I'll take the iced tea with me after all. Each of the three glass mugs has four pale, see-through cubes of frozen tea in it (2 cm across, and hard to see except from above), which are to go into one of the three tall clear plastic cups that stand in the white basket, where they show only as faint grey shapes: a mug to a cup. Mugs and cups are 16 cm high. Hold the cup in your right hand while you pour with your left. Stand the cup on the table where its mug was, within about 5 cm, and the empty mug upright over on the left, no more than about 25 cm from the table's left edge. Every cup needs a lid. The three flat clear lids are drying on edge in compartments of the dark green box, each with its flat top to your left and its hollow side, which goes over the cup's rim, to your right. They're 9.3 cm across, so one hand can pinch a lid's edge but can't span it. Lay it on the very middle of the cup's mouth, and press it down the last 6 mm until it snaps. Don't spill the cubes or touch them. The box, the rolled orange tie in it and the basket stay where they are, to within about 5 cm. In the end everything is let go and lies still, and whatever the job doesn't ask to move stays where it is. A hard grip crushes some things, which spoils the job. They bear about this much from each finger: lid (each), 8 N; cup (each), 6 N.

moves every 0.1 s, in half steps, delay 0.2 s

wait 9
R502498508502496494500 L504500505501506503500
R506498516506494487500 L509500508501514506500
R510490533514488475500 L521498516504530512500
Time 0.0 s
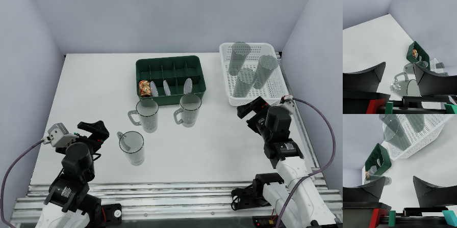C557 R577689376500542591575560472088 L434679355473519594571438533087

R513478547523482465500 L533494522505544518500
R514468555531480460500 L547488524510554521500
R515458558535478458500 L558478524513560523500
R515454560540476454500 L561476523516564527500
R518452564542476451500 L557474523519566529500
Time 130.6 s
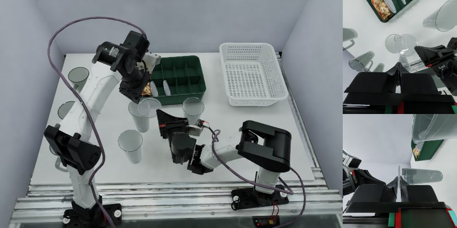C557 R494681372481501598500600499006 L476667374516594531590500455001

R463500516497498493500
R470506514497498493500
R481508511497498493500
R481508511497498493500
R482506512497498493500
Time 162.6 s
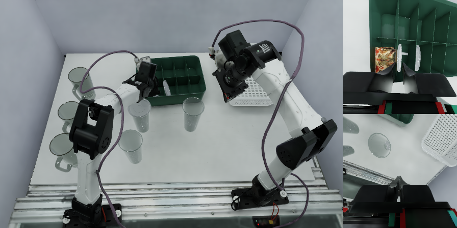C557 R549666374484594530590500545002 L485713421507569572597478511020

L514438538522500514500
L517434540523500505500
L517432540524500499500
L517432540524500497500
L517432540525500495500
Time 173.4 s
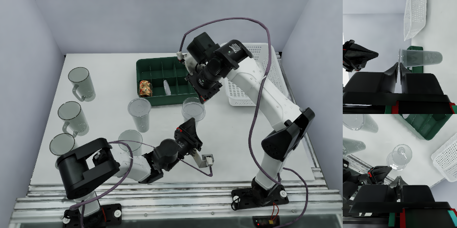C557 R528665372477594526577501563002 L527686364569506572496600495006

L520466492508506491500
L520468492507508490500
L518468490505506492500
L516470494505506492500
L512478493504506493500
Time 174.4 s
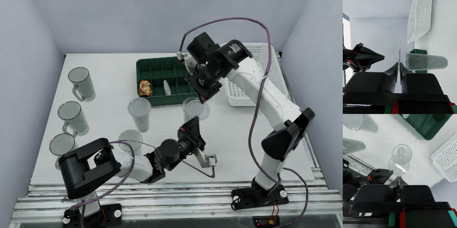C557 R528665372477594526577501563002 L530681363572500570500600499006

hold
L495504518495500504500
L494504532492502504500
L490506544489502505500
L488504540491500503500
L488508533489500502500
L492510523486502503500
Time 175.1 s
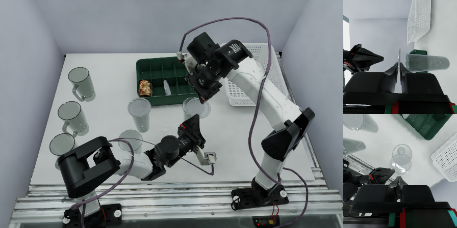C557 R528665372477594526577501563002 L530681366573502569499600498006

L494508520489500502500
L491506521487498501500
L488506521487498501500
L488506518487498501500
L486502522483496501500
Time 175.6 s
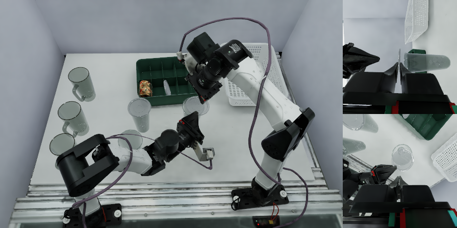C557 R528665372477594526577501563002 L530683369574507567496600494006

L485498523479494498500
L486494522478494497500
L485492516483494496500
L485496512488496497500
L486500507491496499500
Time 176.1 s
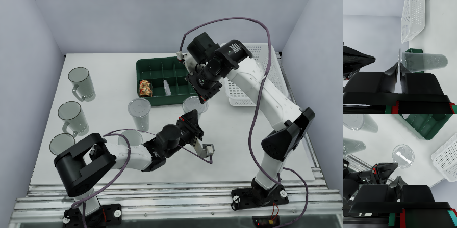C557 R528665372477594526577501563002 L529684372573512567495599487006

L487498508494496498500
L487494508494496498500
L488492507
L492492504
L498494503
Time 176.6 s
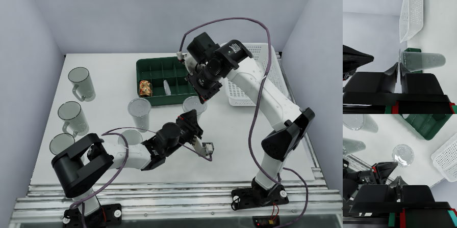C557 R528665372477594526577501563002 L528685373572515567495598483006

hold
hold
hold
hold
L499502502
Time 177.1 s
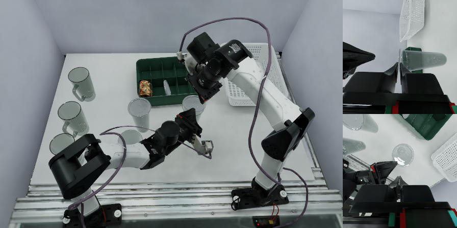C557 R528665372477594526577501563002 L527684373572515568497598481006

L498502503
L498502503
L498502503
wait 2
L500502500502500501514
L500500500502500501509
L500500500502500501507
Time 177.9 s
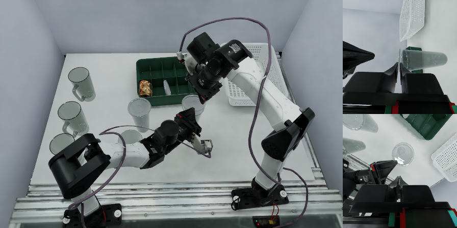C557 R528665372477594526577501563002 L527684374572515568497598481007

hold
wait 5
L498500484
L494498470
L493500471
L486500462499498502500
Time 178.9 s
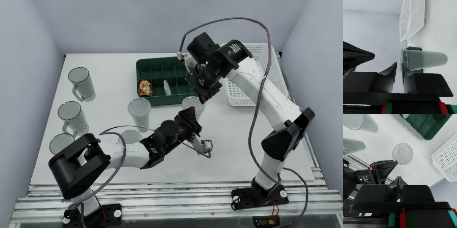C557 R528665372477594526577501563002 L527684374572515568496598482016

L485500464498496503500
L482504462497494505500
L486500460498498503500
L488502456496500502500
L490510465495500504500
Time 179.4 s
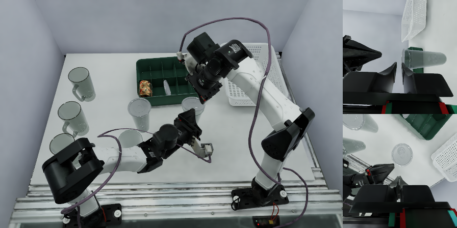C557 R528665372477594526577501563002 L526680370572513568498599483016

L492516476494500506500
L491524485494498506500
L489530491493498507500
L490530489493498507500
L490530489493498507500
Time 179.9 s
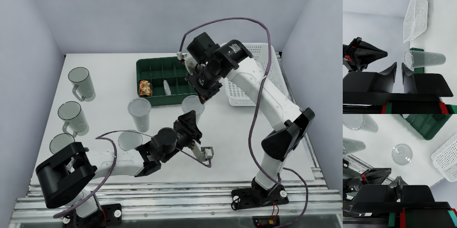C557 R528665372477594526577501563002 L526677365573511568500599485016

L492526490494500506500
L496514492
L497502498
hold
hold
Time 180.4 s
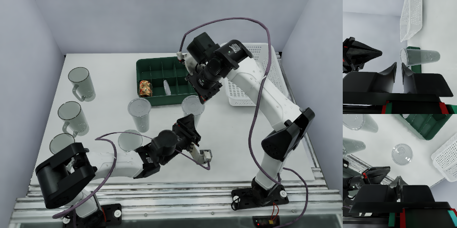C557 R528665372477594526577501563002 L525681364572515568496598482016

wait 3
R492524516493500496500
R484548532489502491500
R484548532489502491500
R482552538488502490500
R483542541491504492500
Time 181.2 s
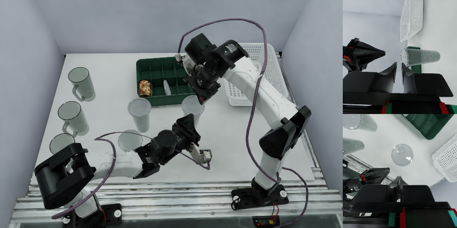C557 R527670373480595523577501563002 L525680364572515568497598482016

R482534546493504496500
R484538547493506496500
R488534544497506498500
R487524542
R491520532502504501500
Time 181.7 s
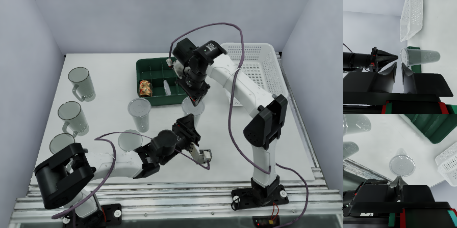C557 R523679379487598516578501563002 L525680364572515568497598482016

R494518527
R498518521502504501500
R503522514498502499500
R510548507489502491500
R513576502481502485500
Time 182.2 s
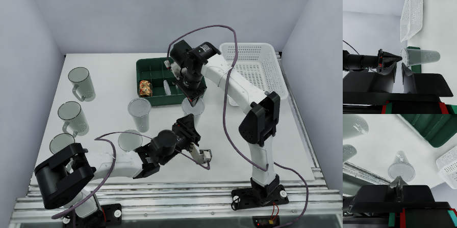C557 R522684381488598514578501562002 L525680364572515568497598482016

R512578503481504485500
R514586500479504481500
R518604495474502478500
R518608495472502477500
R519612493470502476500
